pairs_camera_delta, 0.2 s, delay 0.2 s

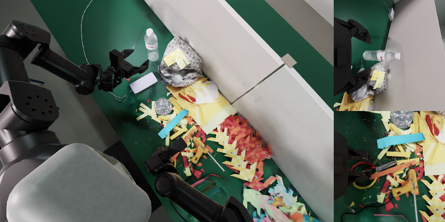R -3 223 896, 14 13 98, 57 80 -19, 25. L -128 -294 896, 54 -66 52, 82 55 -14, 92. Camera 940, 0 -24 -97

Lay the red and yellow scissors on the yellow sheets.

R: position x=+0 y=-1 z=-8 rotation rx=+0.0 ry=+0.0 rz=+0.1 grip=-25 | L: position x=+0 y=+0 z=+0 grip=-1
